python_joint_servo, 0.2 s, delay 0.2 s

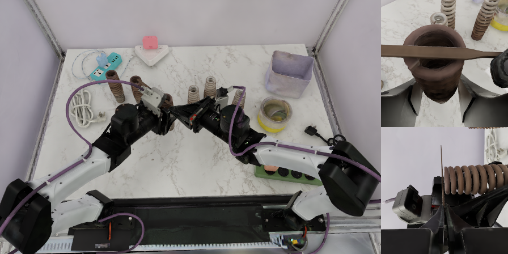R joints 50 83 43 37 1 89, 260 72 261, 64 77 -3, -2 -2 -100, 3. L joints -31 61 31 17 7 2, 298 100 183, 76 -61 -24, -62 -78 0, 47. Camera -184 15 936, 49 1 -87, 2 -100 -1
right.servo_j([0.873, 1.445, 0.753, 0.654, 0.017, 1.559])
right.gripper.move(0.003)
left.servo_j([-0.545, 1.071, 0.534, 0.294, 0.121, 0.038])
left.gripper.move(0.047)

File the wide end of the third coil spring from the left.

right.servo_j([0.874, 1.205, 0.562, 0.447, 0.019, 1.550])
right.gripper.move(0.000)
left.servo_j([-0.549, 1.070, 0.530, 0.311, 0.121, 0.044])
left.gripper.move(0.003)
